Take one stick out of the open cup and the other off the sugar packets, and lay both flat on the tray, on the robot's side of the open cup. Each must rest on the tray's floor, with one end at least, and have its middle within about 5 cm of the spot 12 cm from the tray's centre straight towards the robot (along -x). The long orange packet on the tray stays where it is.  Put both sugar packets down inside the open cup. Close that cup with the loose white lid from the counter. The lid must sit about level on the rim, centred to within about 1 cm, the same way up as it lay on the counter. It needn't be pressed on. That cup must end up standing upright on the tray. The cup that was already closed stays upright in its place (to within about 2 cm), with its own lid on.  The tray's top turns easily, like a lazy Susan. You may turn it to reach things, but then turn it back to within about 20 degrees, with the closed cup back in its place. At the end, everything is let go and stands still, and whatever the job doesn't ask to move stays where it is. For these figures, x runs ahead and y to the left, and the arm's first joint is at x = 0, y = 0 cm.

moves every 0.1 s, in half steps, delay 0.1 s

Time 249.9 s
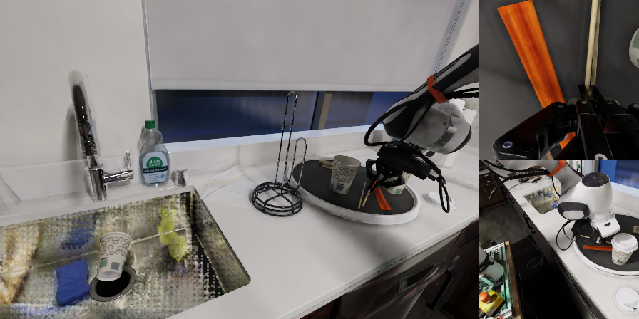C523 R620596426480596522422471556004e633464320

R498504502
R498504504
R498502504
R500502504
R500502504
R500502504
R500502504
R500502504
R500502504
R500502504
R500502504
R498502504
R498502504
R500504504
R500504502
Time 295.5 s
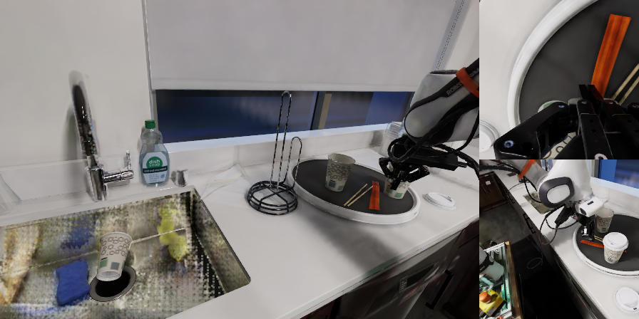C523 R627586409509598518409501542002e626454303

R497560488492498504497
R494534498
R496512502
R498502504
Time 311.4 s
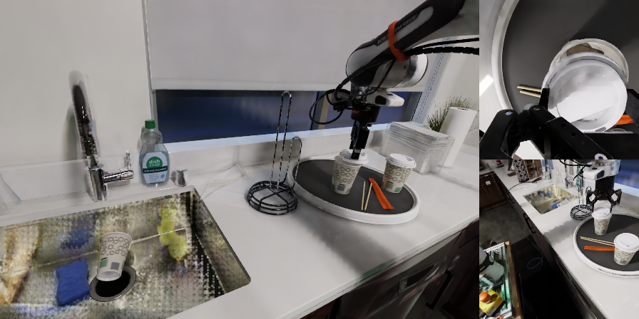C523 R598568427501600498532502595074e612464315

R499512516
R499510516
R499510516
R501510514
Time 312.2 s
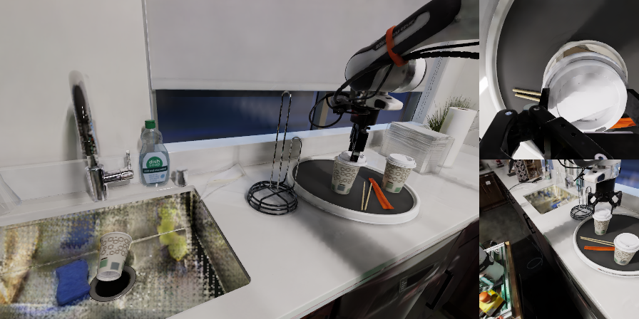C523 R598570428500600500532500595074e611465316

R498496504
R498494504
R498496504
hold
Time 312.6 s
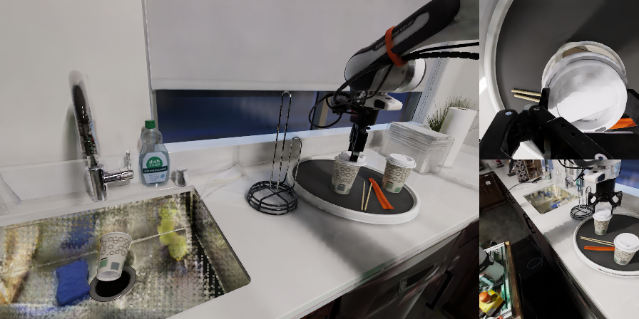C523 R598570429500600500532500595074e611465316

hold
hold
hold
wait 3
R502498496498500500514
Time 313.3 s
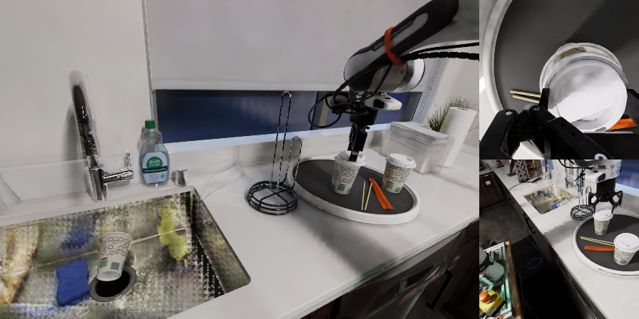C523 R598570429500600500532500595074e611465316

R500498496500500500512
R500498498500500500512
R500498498500500500506
hold
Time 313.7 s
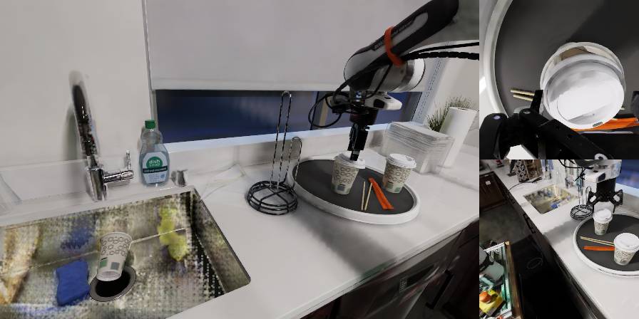C523 R598570429500600500532500595086e611465316

hold
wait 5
R500480498
R500460498
R503436488
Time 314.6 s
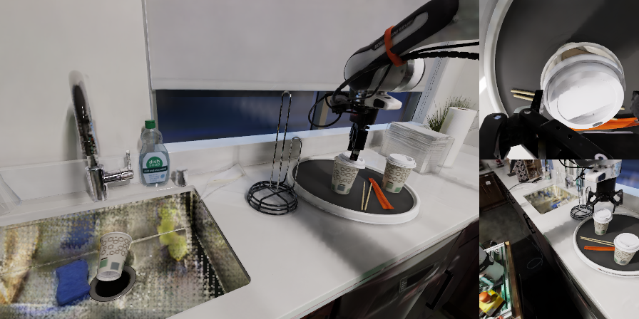C523 R597569429500600500532500595086e611465316

R511420479
R524404455
R535392432
R534406424
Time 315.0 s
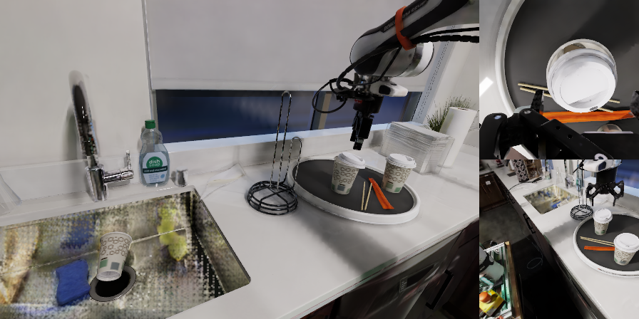C523 R598559428499600499531501595086e614462312

R528428420
R521462437
R516488455
R513504471
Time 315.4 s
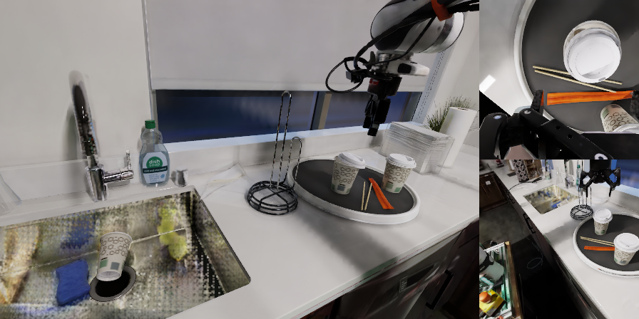C523 R601546420498600500531501595086e620456304

R511510481
R505508490
R502502498
hold
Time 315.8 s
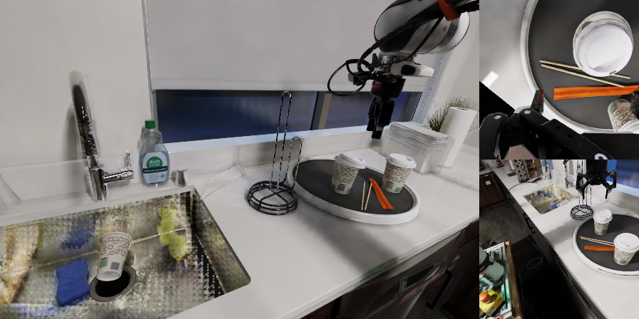C523 R602548417501600498532501595086e621455302

R502496504
R502496504
hold
hold
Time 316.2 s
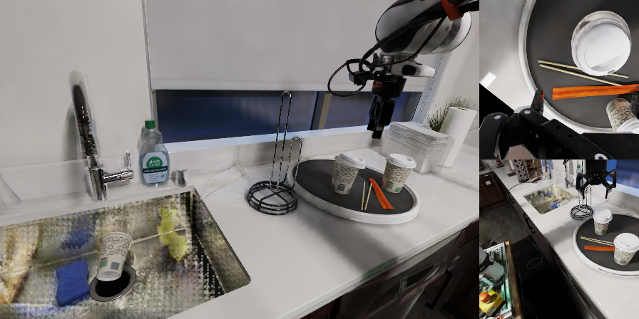C523 R602547417500600500532500595086e622454301

hold
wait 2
R504520510500498504500
R509538518502496506500
R520572533505488518500
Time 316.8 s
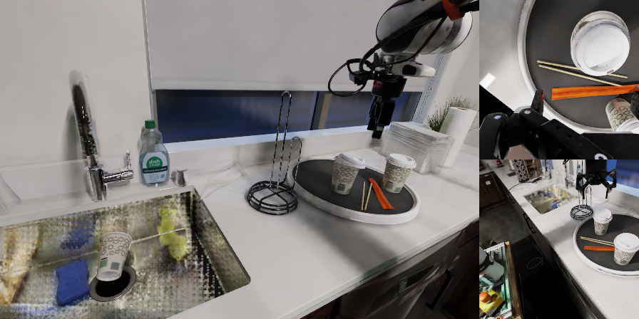C523 R602548417500600501532499595086e622454302

R528600549505480530500
R537614556506476536500
R539618560506476536500
R522606547505482526500
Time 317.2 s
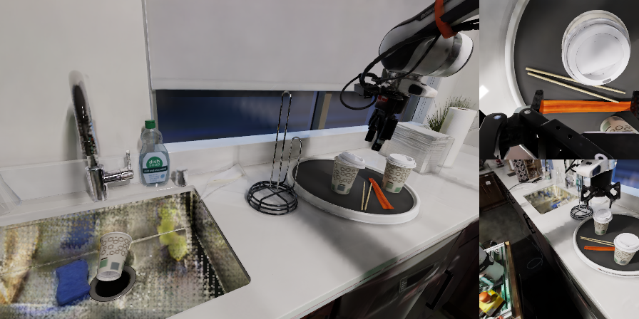C523 R607560422487599503524500597086e621456306

R506590536503488516500
R491560524502492508500
R483534519502494506500
R485514515502496506500
